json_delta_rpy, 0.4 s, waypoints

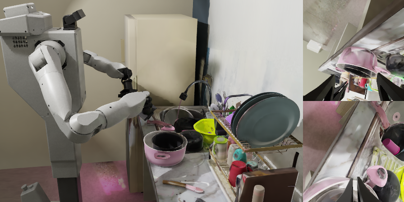R 509 -61 207, 10 62 -78, 74 47 48, 6. L 412 162 216, 15 -62 -77, 80 53 -27, 57. Base. Head 0 62. Camera 427 -1686 906, 6 94 -34, 100 -6 0

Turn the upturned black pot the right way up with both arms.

{"right": {"position": {"x": 0.0, "y": 0.1, "z": 0.1}}, "left": {"grip": 0.65}, "base": {"forward": 20.2, "left": 0.4, "turn_left": -0.4}}
